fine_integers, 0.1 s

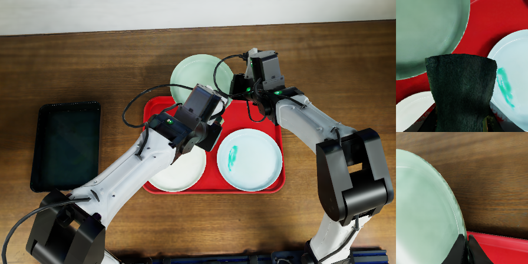R 481 -89 109, 61 33 -72, 6 -92 -38, 3. L 333 -1 153, 41 -28 -87, -55 -84 1, 37. Camera 21 21 916, 37 0 -93, -4 -100 -2
48073,-8911,10898,-25974,1018,-9063,346,33268,-85,15326,27758,-8234,7297,3670

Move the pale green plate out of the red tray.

51710,-7847,8887,-26429,2059,-8529,0,33268,-84,15341,27739,-8247,7303,0
